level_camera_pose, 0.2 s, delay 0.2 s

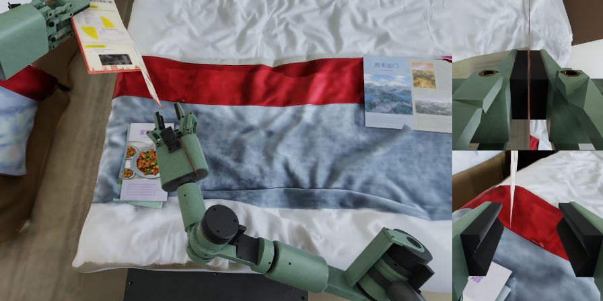R -171 614 273, -31 32 90, 92 -14 37, 40. L -307 430 420, 40 39 83, 47 -86 18, 1. Camera 734, -5 96 28, 100 6 0
R457654318469532590592486537040 L423607355540539583547414518001

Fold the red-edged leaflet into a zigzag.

R450657327466532588593496538042 L423608355540540583547414519000
